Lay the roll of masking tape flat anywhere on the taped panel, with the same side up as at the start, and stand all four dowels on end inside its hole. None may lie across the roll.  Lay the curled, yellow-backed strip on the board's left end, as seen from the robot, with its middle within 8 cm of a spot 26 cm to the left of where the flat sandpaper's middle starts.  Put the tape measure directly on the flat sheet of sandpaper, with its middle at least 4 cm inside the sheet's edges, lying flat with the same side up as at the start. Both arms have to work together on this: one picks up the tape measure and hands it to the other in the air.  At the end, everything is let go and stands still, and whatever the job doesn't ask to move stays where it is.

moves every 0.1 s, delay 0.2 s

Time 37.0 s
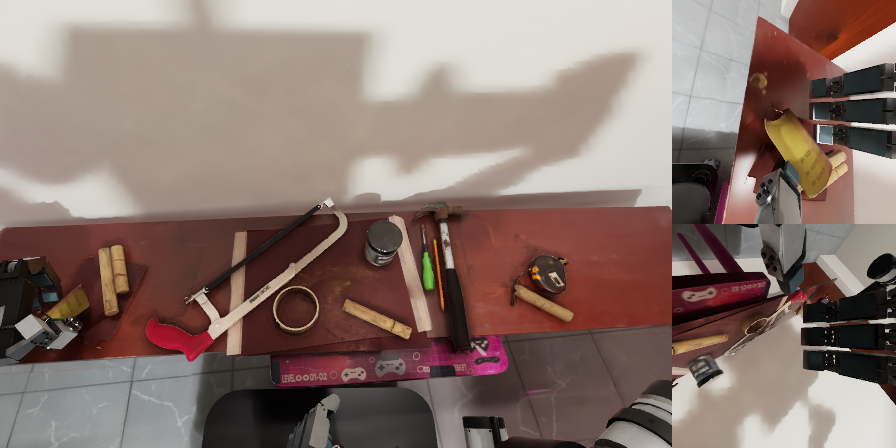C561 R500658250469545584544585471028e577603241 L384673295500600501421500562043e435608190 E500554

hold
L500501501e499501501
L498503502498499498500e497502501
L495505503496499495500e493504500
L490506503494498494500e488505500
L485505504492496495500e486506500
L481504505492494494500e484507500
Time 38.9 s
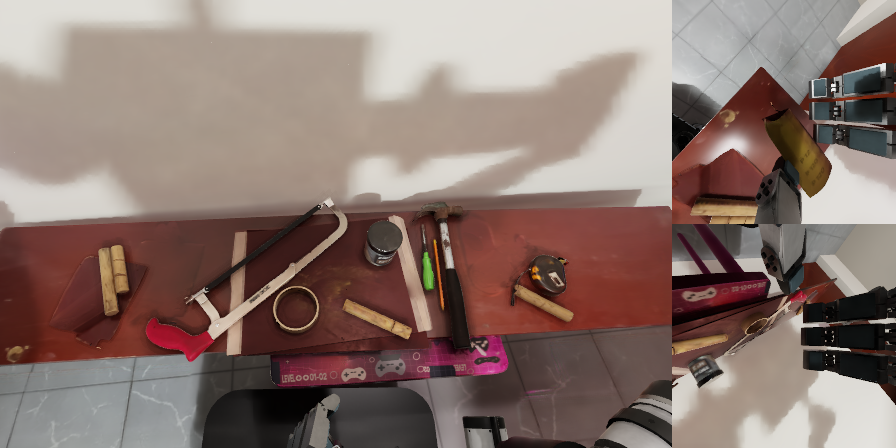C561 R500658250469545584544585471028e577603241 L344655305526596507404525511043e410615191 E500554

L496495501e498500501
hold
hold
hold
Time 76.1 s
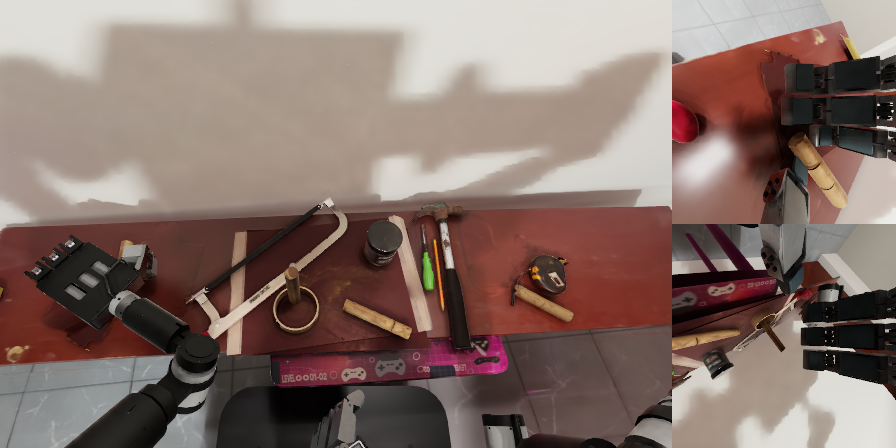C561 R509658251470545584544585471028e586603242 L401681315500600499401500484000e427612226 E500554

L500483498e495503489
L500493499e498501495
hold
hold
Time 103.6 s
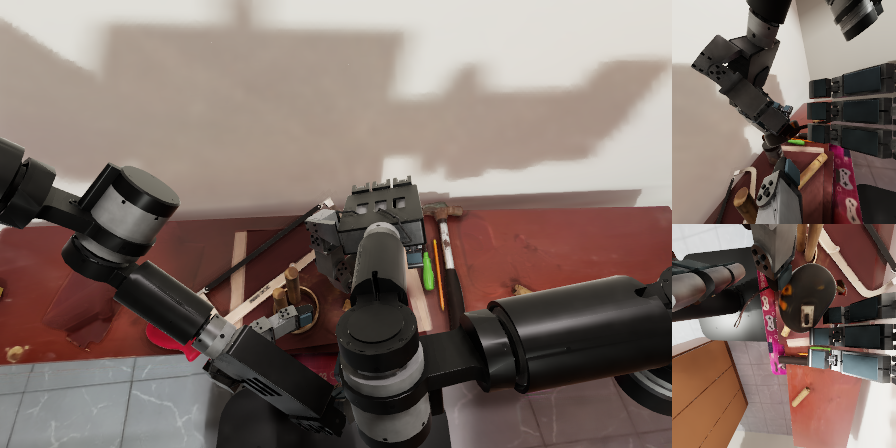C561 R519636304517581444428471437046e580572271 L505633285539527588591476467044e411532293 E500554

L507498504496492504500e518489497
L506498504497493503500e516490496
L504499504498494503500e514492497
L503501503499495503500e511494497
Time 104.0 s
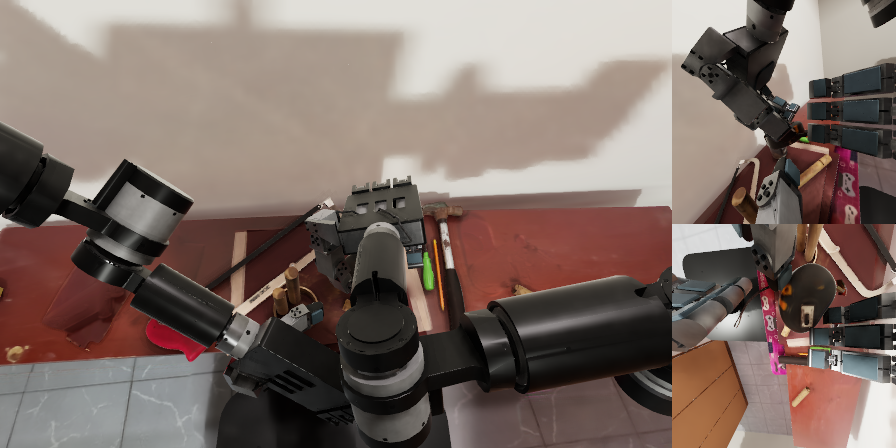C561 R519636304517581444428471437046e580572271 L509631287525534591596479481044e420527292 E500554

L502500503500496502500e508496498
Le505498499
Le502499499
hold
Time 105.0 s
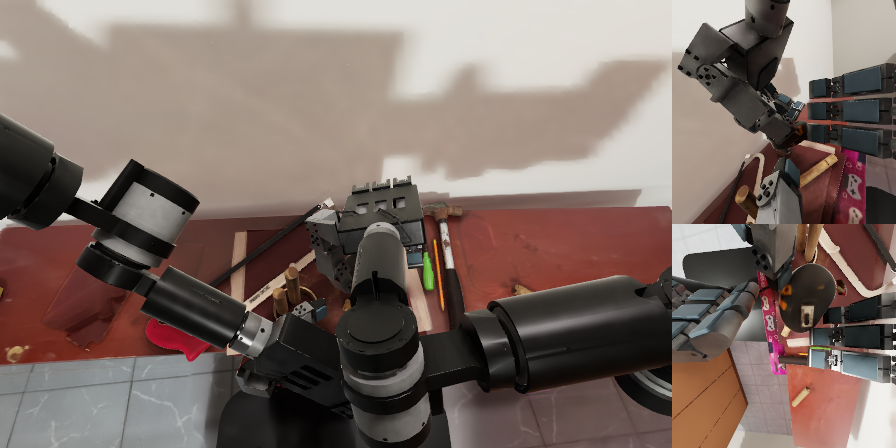C561 R519636304517581444428471437046e580572271 L509632289519536591597482487057e424524291 E500554

L500500500500500500530
L500500500500500500514
hold
hold
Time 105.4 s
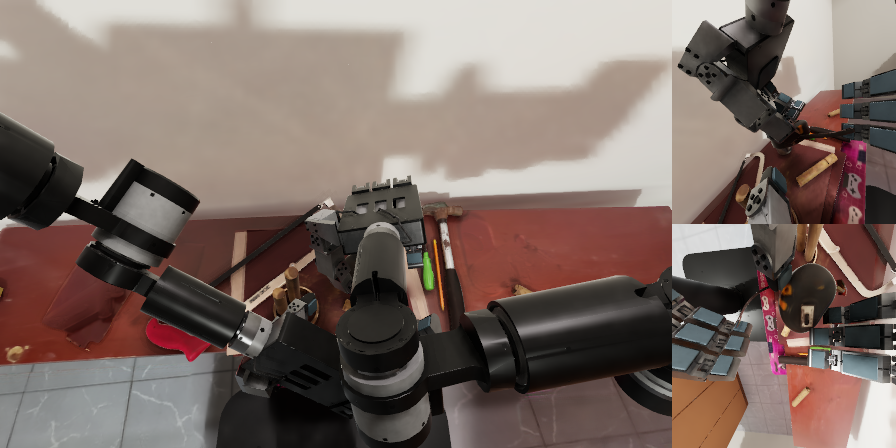C561 R519636304517581444428471437046e580572271 L509632289519536591598482487114e424524291 E500554

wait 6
L502502506e502502500
L508504518500499499500e509503498
L514506530e516505496
L517506533e519505495
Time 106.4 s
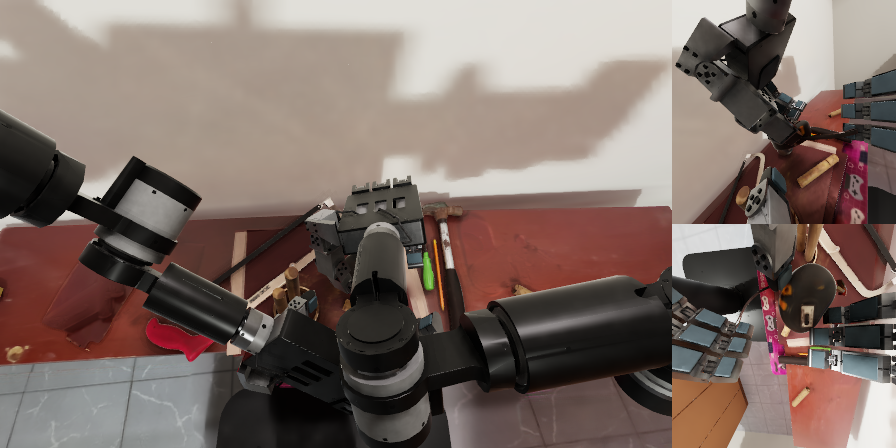C561 R519636304517581444428471437046e580572271 L511632293518535592598481488114e426525290 E500554

L516504529e517505495
L510502519501502501500e512504497
L504501507e505501499
hold
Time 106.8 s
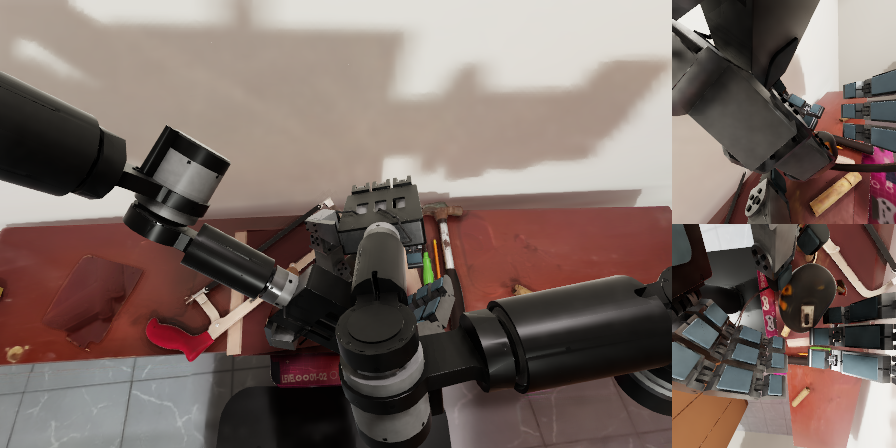C561 R519636304517581444428471437046e580572271 L516634305518535592598482488114e431526289 E500554

hold
hold
hold
L500501500500500500460
L500500500500500500460
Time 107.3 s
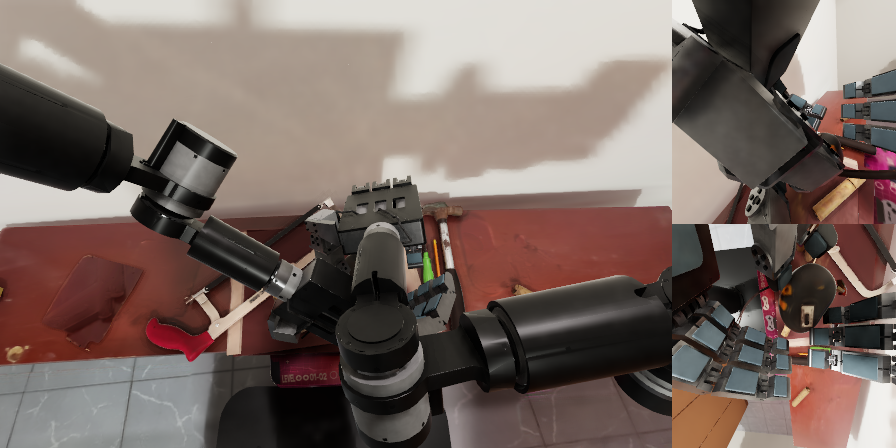C561 R519636304517581444428471437046e580572271 L516634305518535592598482487114e432526289 E500554

L500500500500500500487
L500500500500500500482
hold
hold
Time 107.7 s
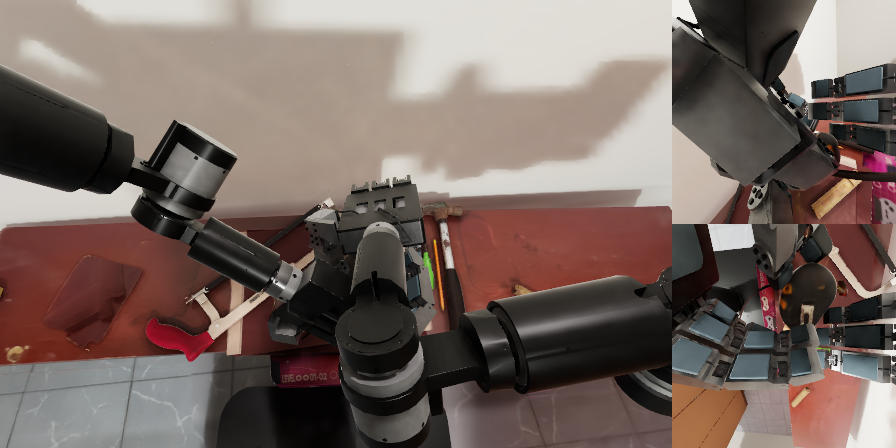C561 R519636304517581444428471437046e580572271 L516634305518536592598482488059e432526289 E500554

hold
hold
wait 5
R500500500500500500540
R500500500500500500540
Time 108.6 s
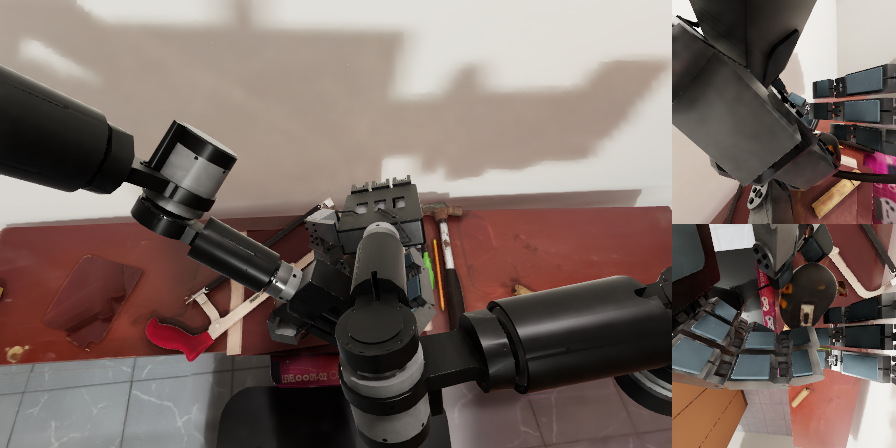C561 R519636304517581444428471437046e580572271 L516634305518536592598482488059e432526289 E500554

R500500500500500500528
R500500500500500501515
R500500500500500501505
hold
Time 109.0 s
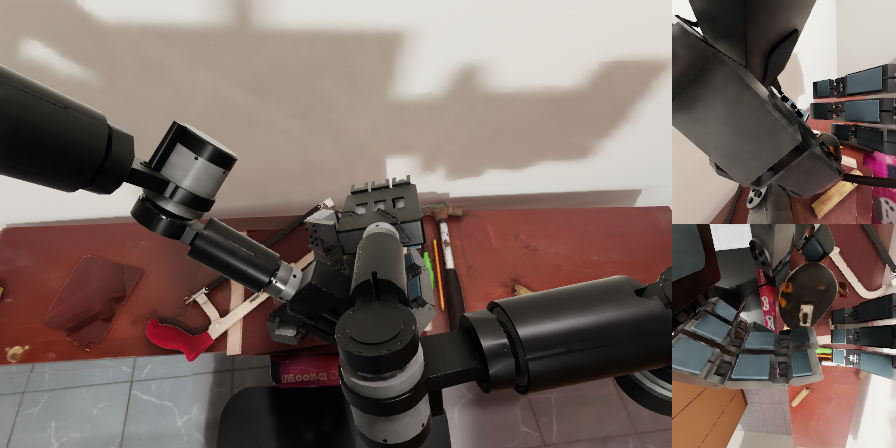C561 R519636304517581444428471436101e580572271 L516634305518536592598482488059e432526289 E500554

hold
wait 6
R495483513e493488503
R487449535500500499500e484464508
R485440538e482458509
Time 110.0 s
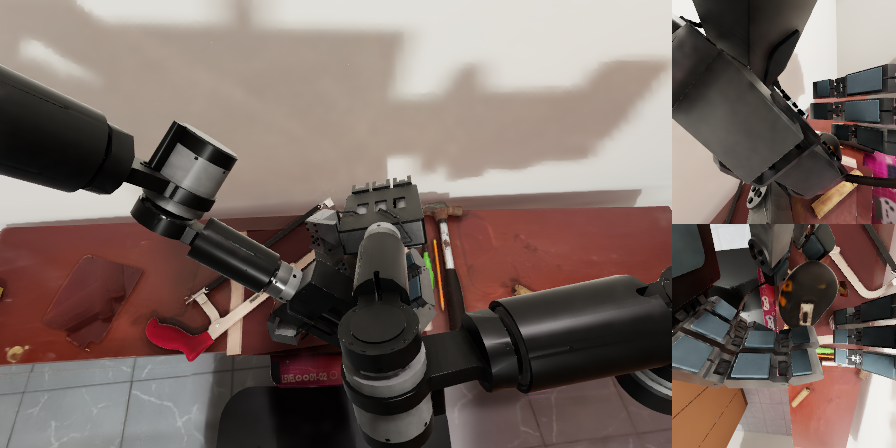C561 R519635304517580443428471437100e580570272 L516634305518536592598482488059e432526289 E500554

R490467519e491477504
R497492503
hold
hold
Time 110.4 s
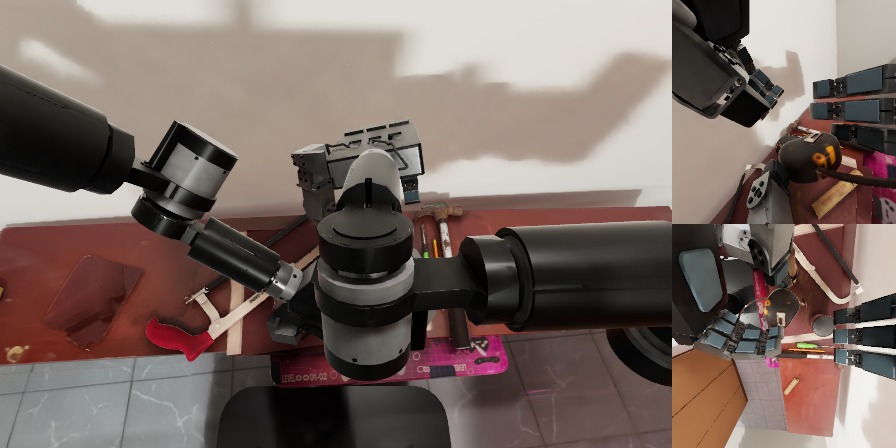C561 R515618315517581444428471437100e576560274 L516634305518536592598482488059e432527289 E500554

hold
L495502497499500499500e494503502
L484505490496499496500e481510506
L469508481493497492500e465517510
L459507473491495489500e451524511
L454502468490492487500e441529508
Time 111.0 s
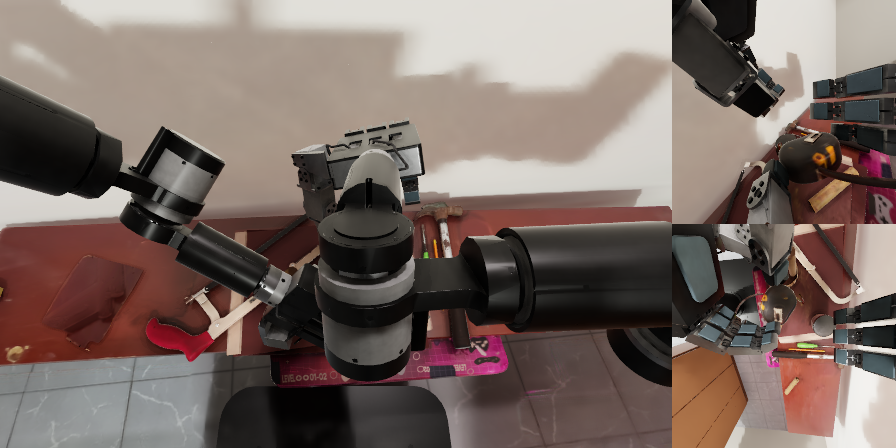C561 R515618315517581444428471437100e576560274 L512635302520537591597477488059e426529290 E500554

L454495468491490485500e436531503
L456489472492488485500e438531497
L462485478493487487500e445527492
L470486485495488490500e456521490
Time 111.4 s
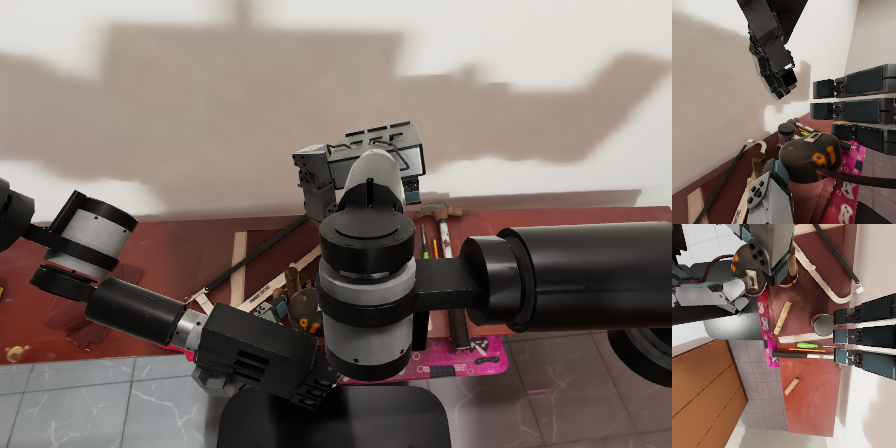C561 R515618315517581443428471437100e576560274 L494634288519543588591458501059e404540293 E500554

L481491492497492494500e474514493
L492497497498496497500e490506497
hold
hold
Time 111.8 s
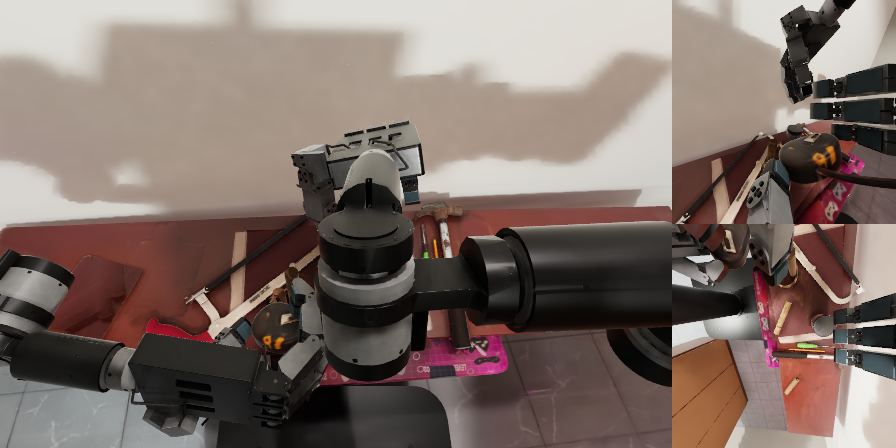C561 R515618315517581444428471437100e576560274 L483630282512546588583447516059e388548289 E500554

hold
hold
L496504506501499500500e498502499
L482514520503494501500e490509496
L461528537506488503500e479517490
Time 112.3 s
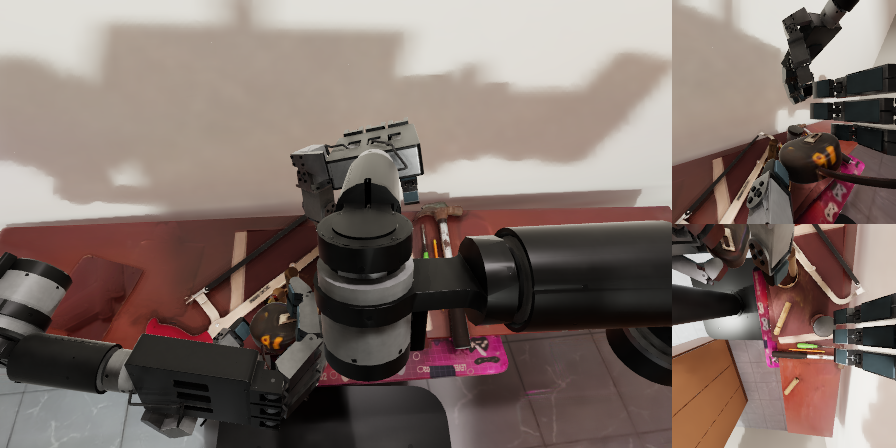C561 R515618315517581444428471437100e576560274 L483630283512546588583447517059e386549288 E500554

L438542548508484505500e469524484
L414551549510482508500e463528478
L393554540511482511500e459528472
L379552527512484514500e458525467
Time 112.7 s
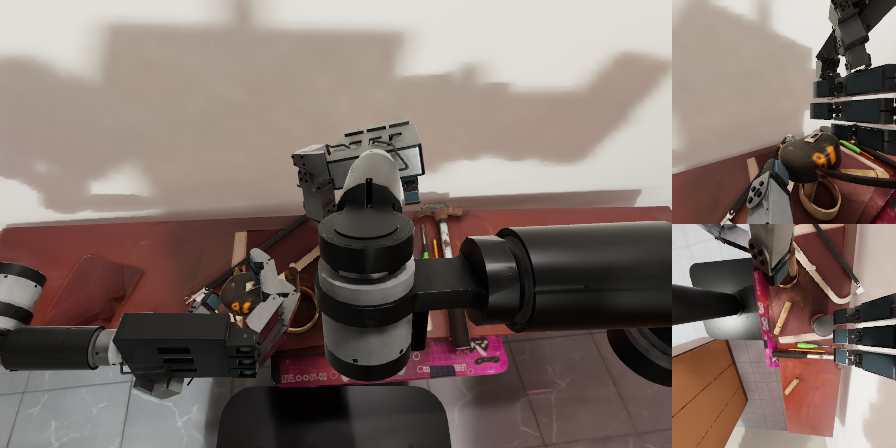C561 R515618315517581443428471437100e576560274 L458646302489535593582450529059e376557282 E500554

L373544513512487516500e459521465
L378534499510490517500e463515465
L393523489508494516500e469509469
L418514487505497512500e477505475
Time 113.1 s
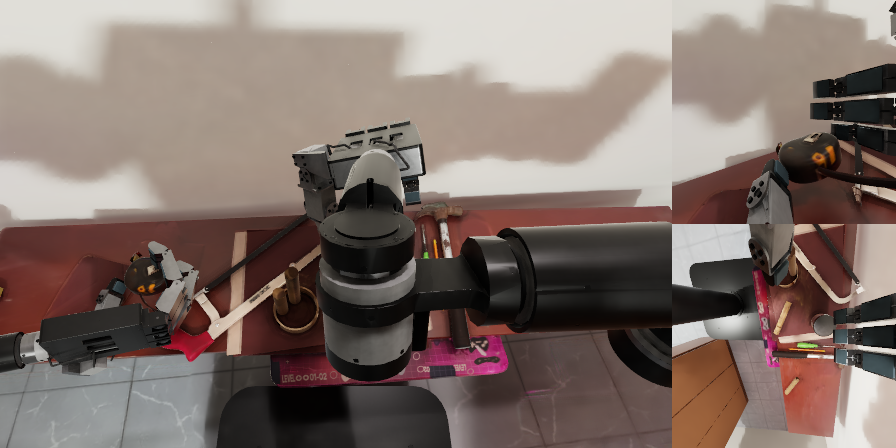C561 R515619315517581443428471437100e576560274 L414662309467516593585461537059e362565271 E500554

L451506490503498507500e487503485
L481502495501499503500e495501494
L497500499
hold
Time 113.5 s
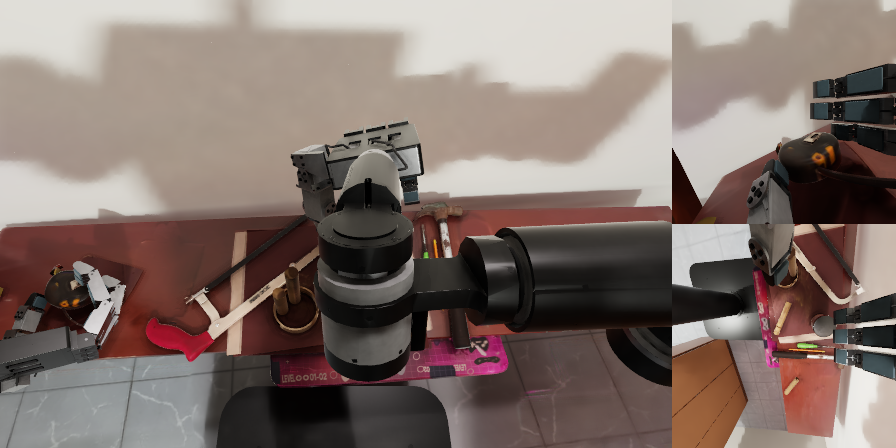C561 R515619315517581444428471437100e575560274 L383668303461505592588472539059e353567261 E500554

hold
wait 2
L500506501e502506498
L500518501e505518494
L500527499e506527489
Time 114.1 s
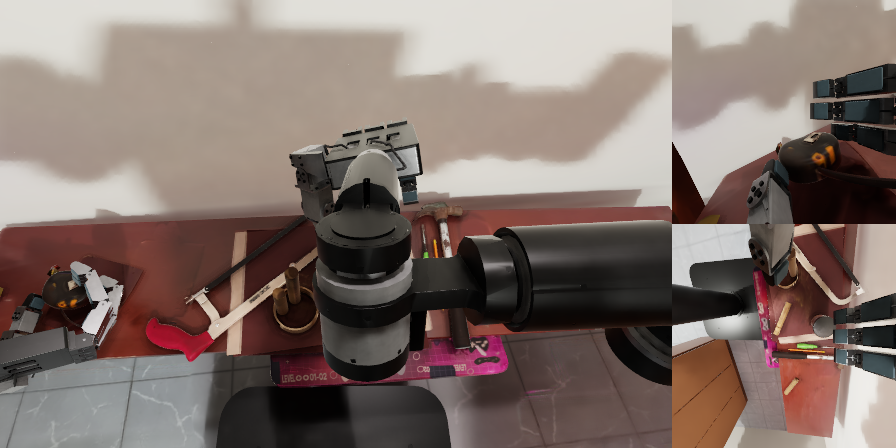C561 R515619315517581444428471437100e575560275 L383668303461505592588472539059e353568260 E500554

L501523497e505523489
L501511498e502510495
L500502500
hold
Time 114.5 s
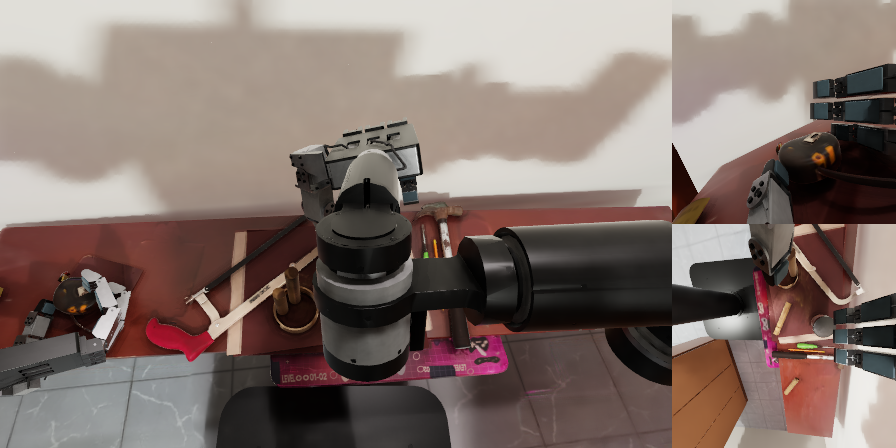C561 R515619315517581444428471437100e575560275 L383677303461505592588473539059e355576257 E500554

hold
hold
L500500500500500500540
L500500500500500500540
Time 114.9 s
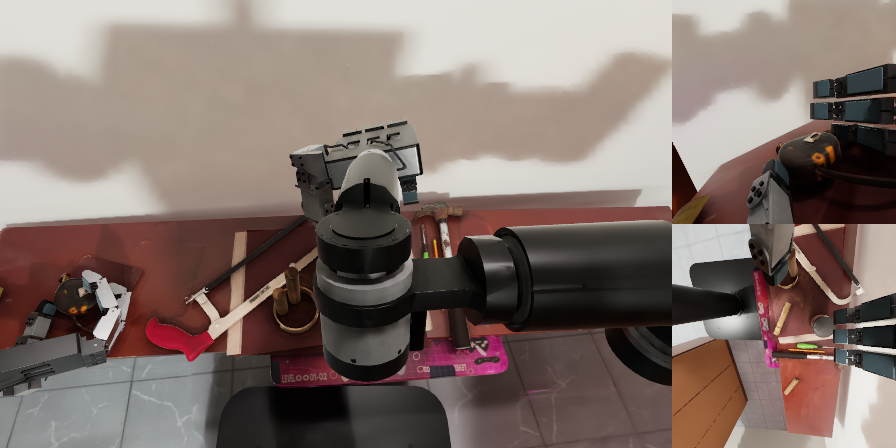C561 R515619315517581444428471437100e575560275 L383676303461505592588472539059e355576257 E500554

L501500500500500500525
L500501500500500500512
hold
hold
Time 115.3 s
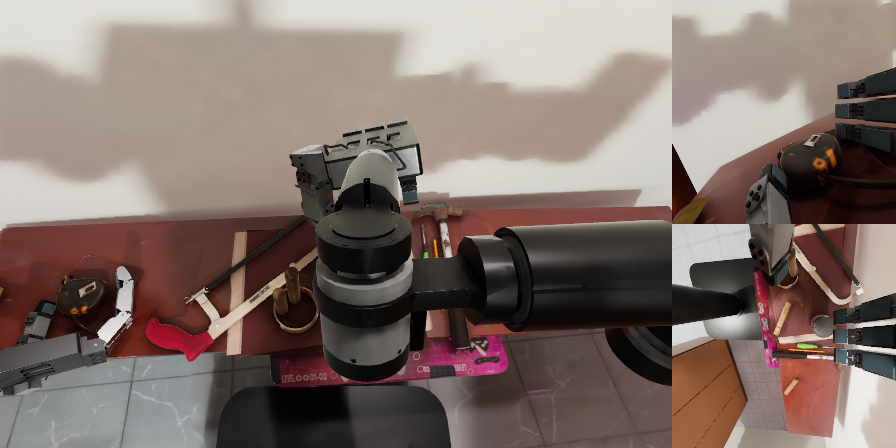C561 R515619315517581444428471437100e575560275 L384676303461504592588472539108e355576257 E500554

hold
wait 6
L500496501e499496503
L500486502e496485508
L499475503500501501500e493474511
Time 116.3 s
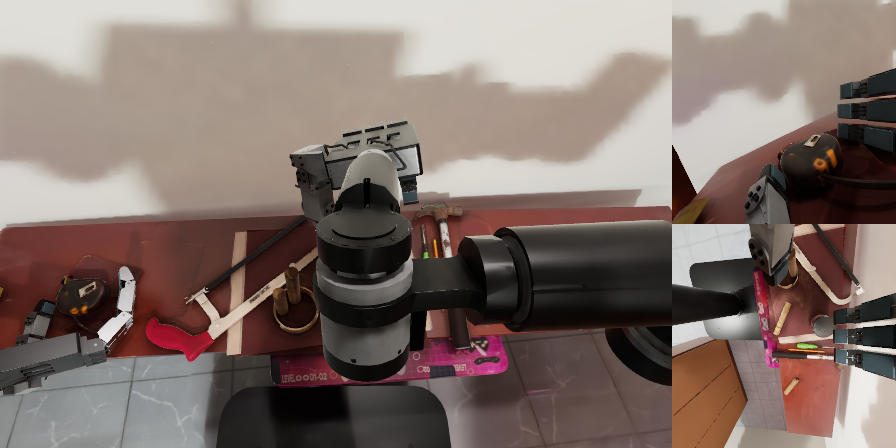C561 R515619315517581444428471437100e575560275 L384676303461504592588472539109e355575258 E500554

L499469502e491469511
L499470500501499499500e491472507
L500480499e494482503
L500492500e497492501
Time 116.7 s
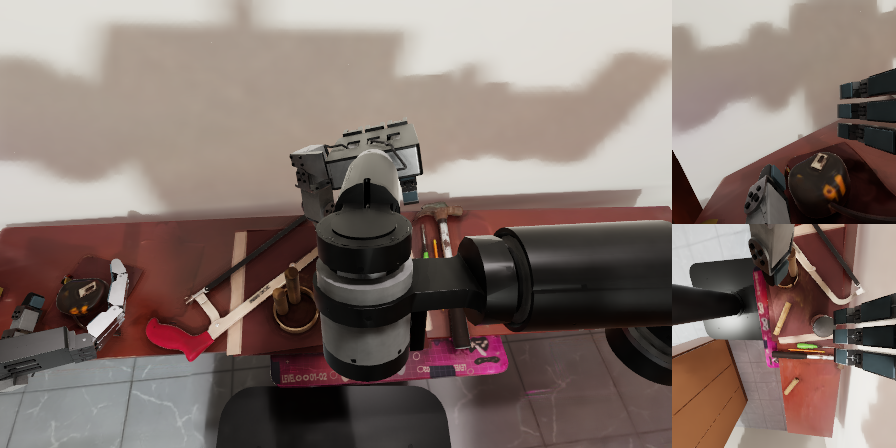C561 R515619315517581444428471437100e575560275 L384666304461504592588472538109e352566261 E500554

L500498500
hold
hold
hold
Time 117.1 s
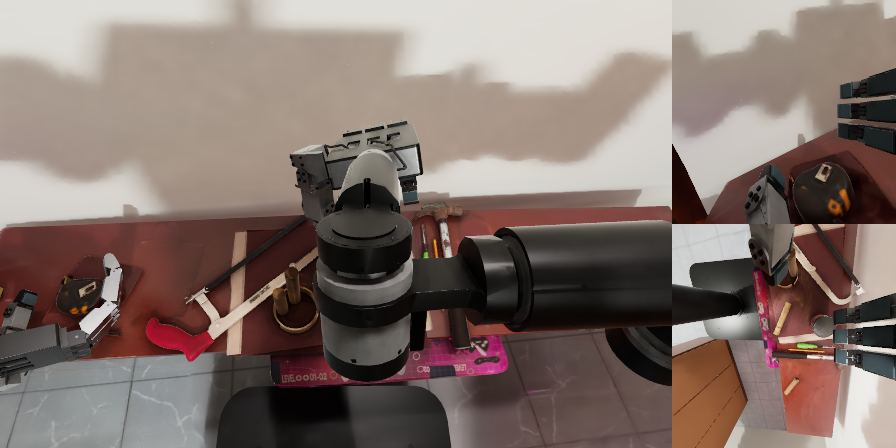C561 R515619315517581444428471437100e575560275 L384662303461504592587471539109e352562263 E500554

L509501499499503500500e504499505
L534503496497510500500e513498515
L564505489496520500500e526497526
L586505479495529500500e539496535
L596503466495535502500e550493539
L595500454497539503500e559489539
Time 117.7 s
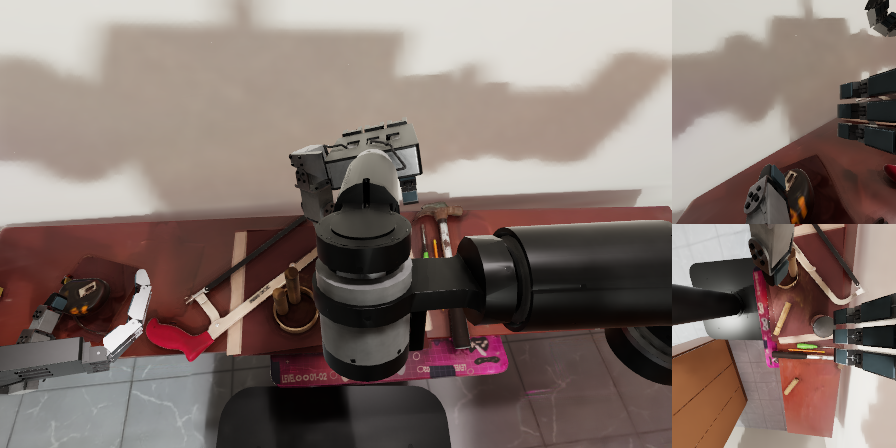C561 R515619315517581444428471437100e575560275 L407664298486510599595473516109e362561271 E500554

L584497445499541504500e564487534
L568496440500542505500e566484528
L550496442502539505500e563483521
L533496450503533505500e555485514
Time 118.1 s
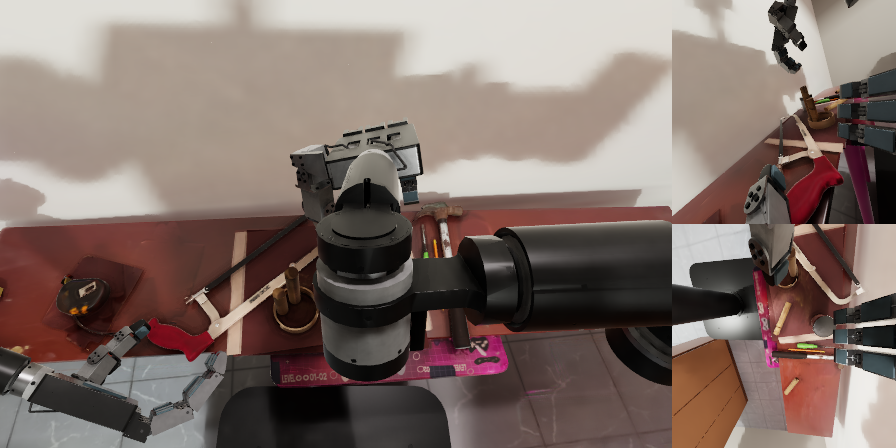C561 R515619315517581444428471437100e575560275 L439664281535513593592477468109e382557284 E500554

L520497462503525504500e543487508
L510498479502515502500e525492503
L503500492501506501500e510497501
hold
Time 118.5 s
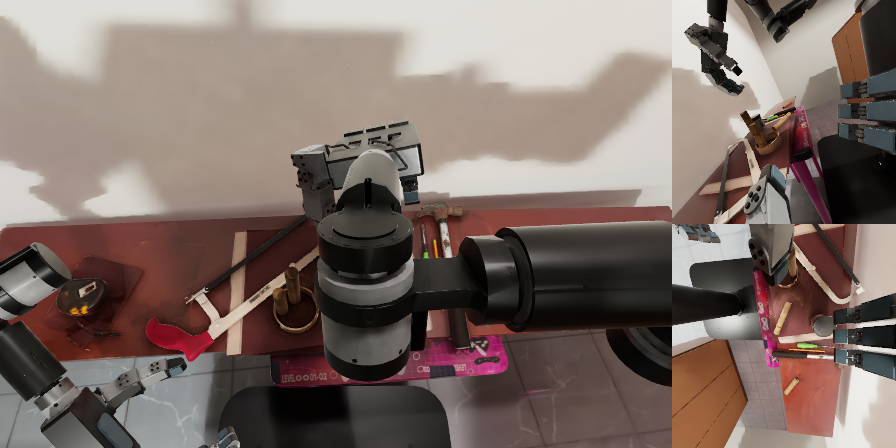C561 R515619315517581444428471437100e576560274 L453662262570514570572484432109e402552290 E500554

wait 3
R501502502e501502500
R505508507501502501500e505506501
R512515513503504502500e511513502
R520522519504506503500e518519503
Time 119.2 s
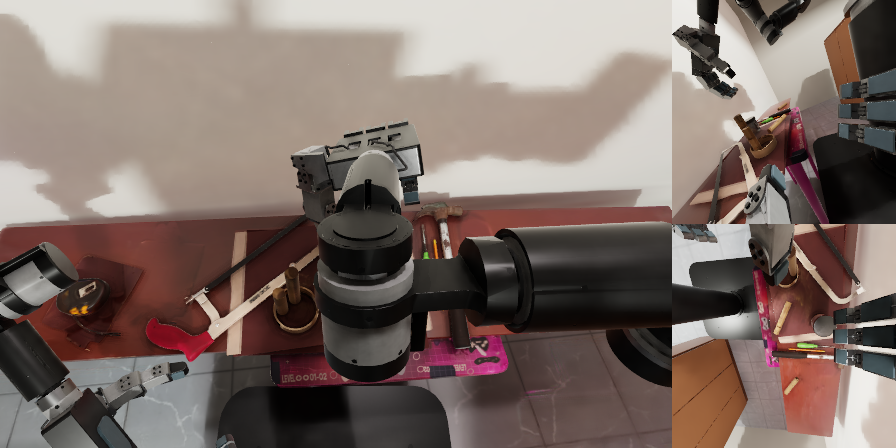C561 R515619315517581444428471437100e576561275 L453662261572514568570485430109e404551290 E500554

R527529523505508503500e523525503
R534534527507508503500e528529502
R542539528509508503500e535533500
R550543528510509503500e541535497
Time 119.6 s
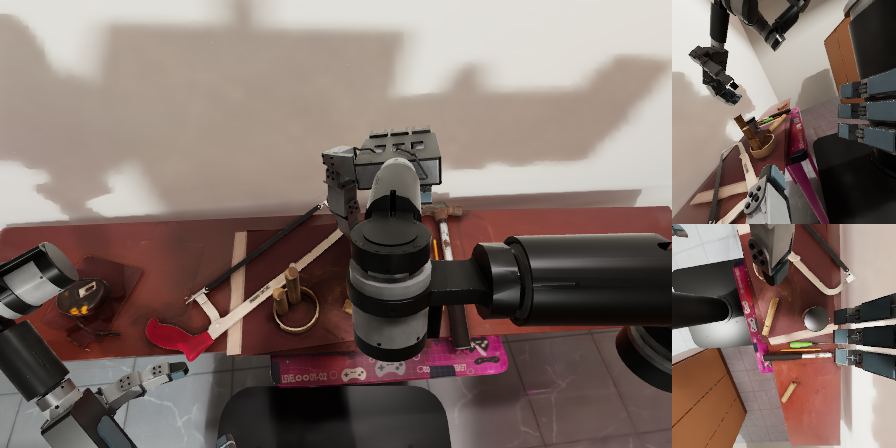C561 R526631326507586450423472443100e586571275 L453662261572514568570485430109e404551290 E500554

R558545525510508503500e546537493
R565545521511507502500e551537489
R569544517513506501500e554534484
R573541511513503500500e557531480
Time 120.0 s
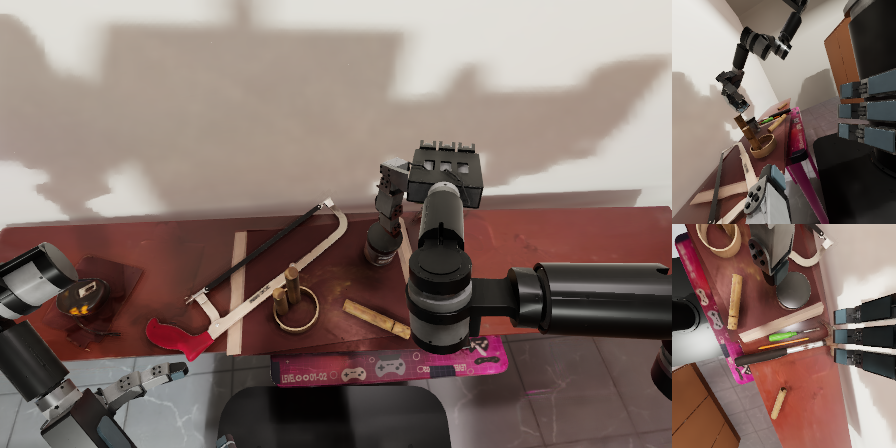C561 R545646335497592461418476448100e601583274 L453662261572514568570485430109e404551290 E500554

R575537503513501499500e561526476
R575532497513499498500e561520473
R572527490512496498500e561514471
R567521484511493498500e561507469
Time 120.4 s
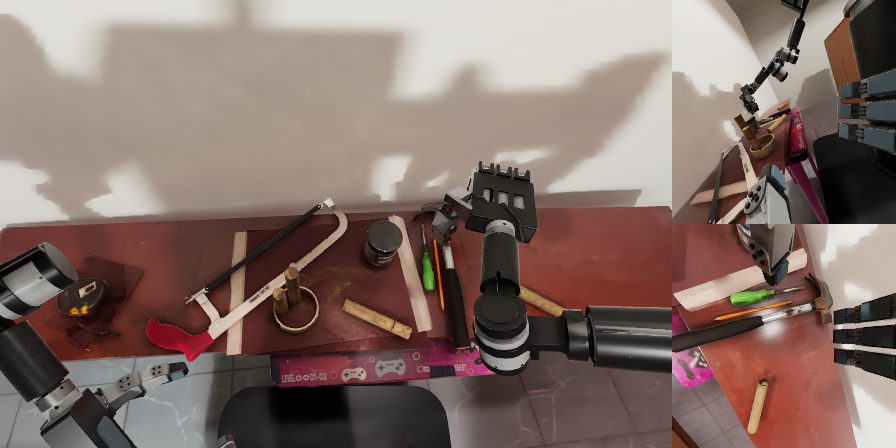C561 R577664340495598483417486446100e628596264 L453662261571514568570485430109e404551290 E500554

R562516478510491497500e559501469
R556512473508489497500e556495470
R549508470506488497500e552489472
R542504467504487498500e548484474
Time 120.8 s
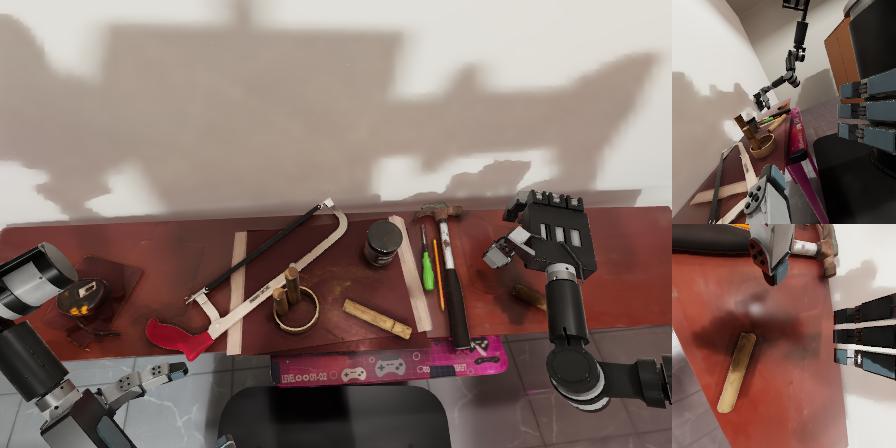C561 R603671332497600497424496435100e652597253 L453662261571514568570485430109e404551290 E500554

R535502466503486498500e543481477
R530501466501486498500e537480481
R523500468500487498500e530480485
R519499471500489498500e524482488
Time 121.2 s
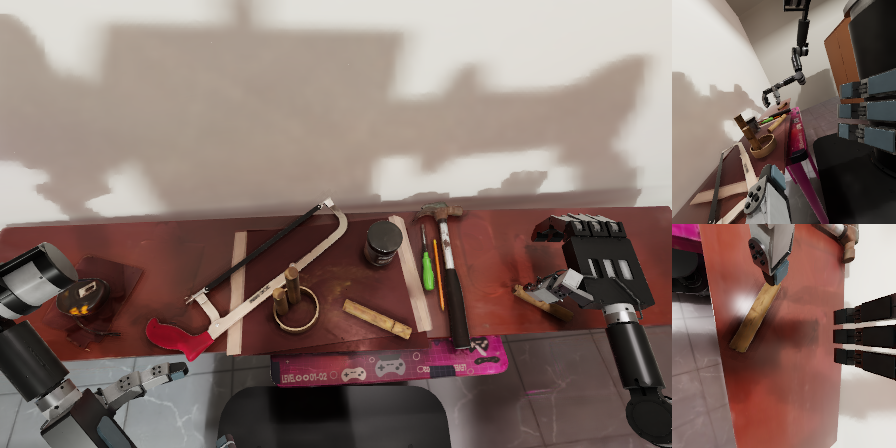C561 R617672318499600501439500421100e670591243 L453662261572514568570485430109e404551290 E500554

R514499476499491499500e518485491
R510499482499494499500e513488494
R506500489499496499500e507493496
R502500495e503497498
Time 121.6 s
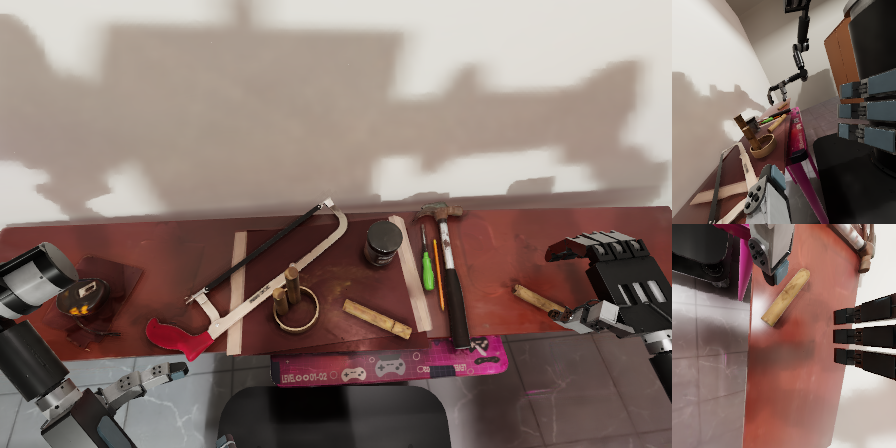C561 R623671309500600501449500414100e678585239 L453662261572514568570485430109e404551290 E500554

hold
hold
hold
hold
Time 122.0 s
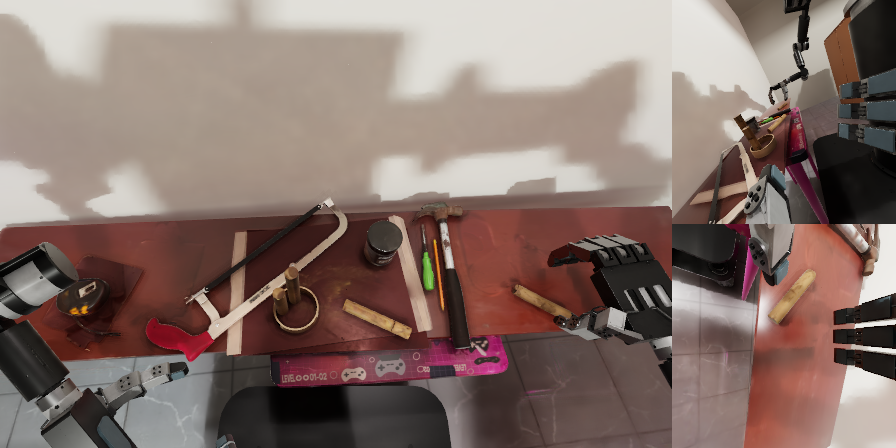C561 R624671307500600500451500413100e680583239 L453662261572514568570485430109e404551290 E500554

R500501500500500500460
R500500500500500500460
R500500500500500500493
R501500501500500500485
R500500500500500500506
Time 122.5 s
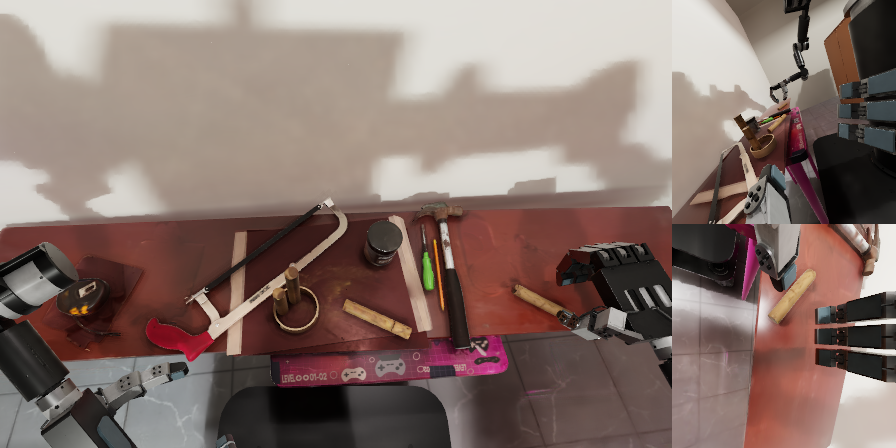C561 R624671307500600500451500413039e680583238 L453662261572514568570485430109e404551290 E500554

hold
hold
hold
hold
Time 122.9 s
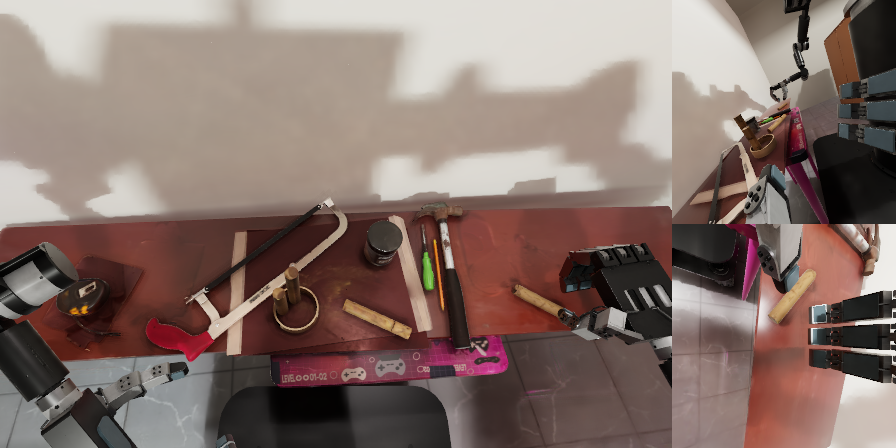C561 R624671307500600500451500413044e680583238 L453662261572514568570485430109e404551290 E500554

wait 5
R501505500e497504500
R503517500e491510499
R504528499e485517499
R504533498e482520498
R503529499500499500500e483518498
R501518500e488512499
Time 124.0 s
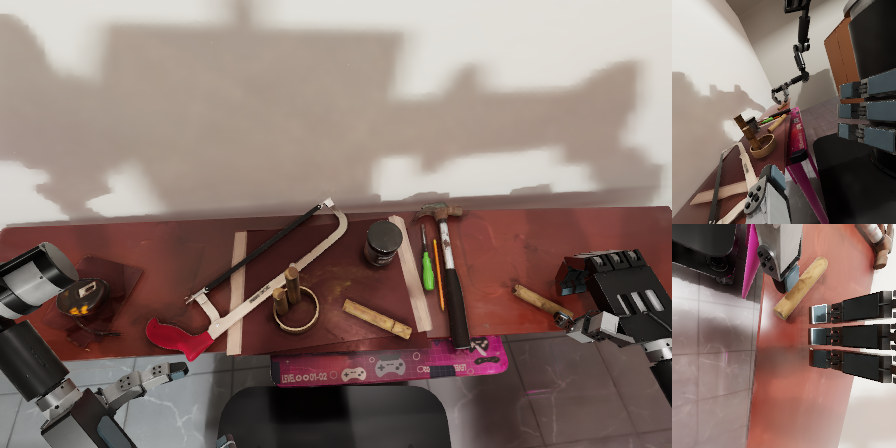C561 R626681307500600500451500413044e676588238 L453662261572514568570485430109e404551290 E500554

R500507500e495505500
R500502499
R500502499
hold
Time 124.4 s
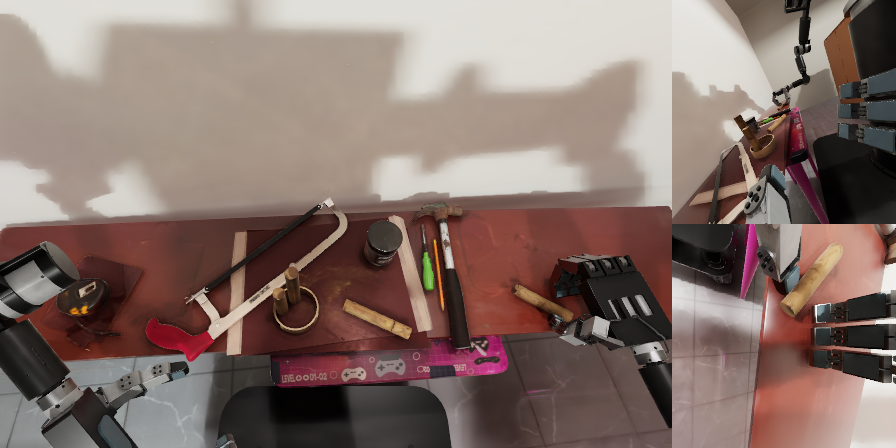C561 R626684307499600501451500413044e673591237 L453662261572514568570485430109e404551291 E500554

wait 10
R501501499500500499492
R501501499500500499492
R501501500500500500484
R501501500500500500484
R501501500500500499490
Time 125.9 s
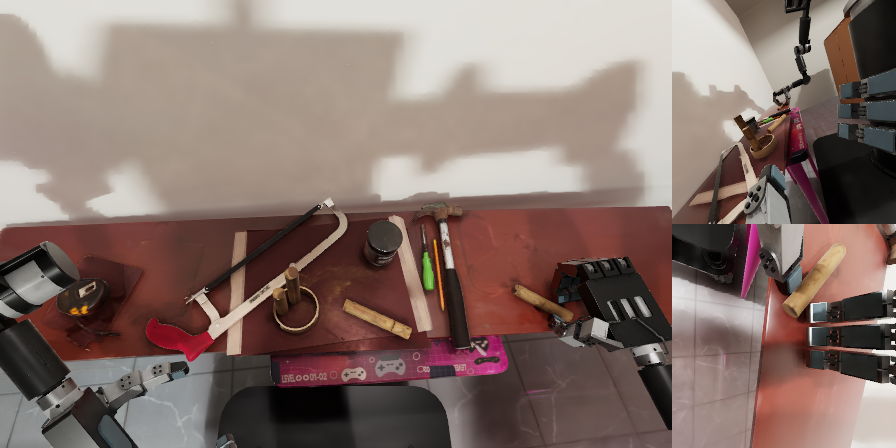C561 R626685307499600501451500413026e672592237 L453662261572514568570485430109e405551291 E500554

R500500501500500499488
hold
R500500500500500500496
hold
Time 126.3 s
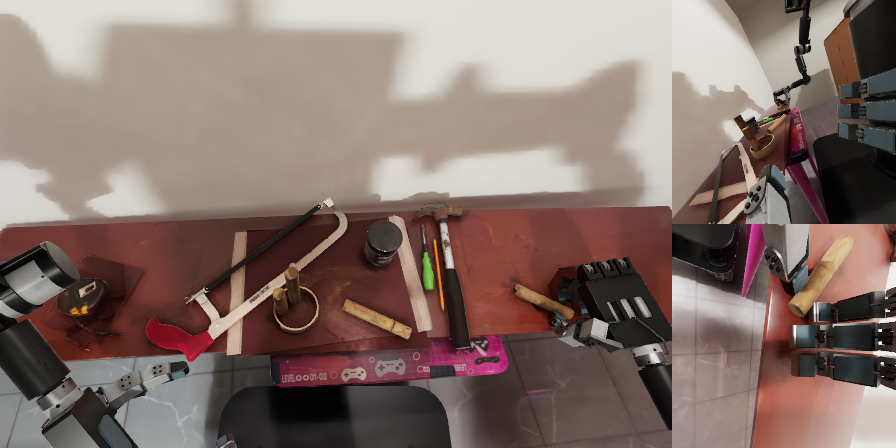C561 R627685307500600501451501413004e672592237 L453662261572514568570485430109e405551291 E500554

hold
hold
hold
hold
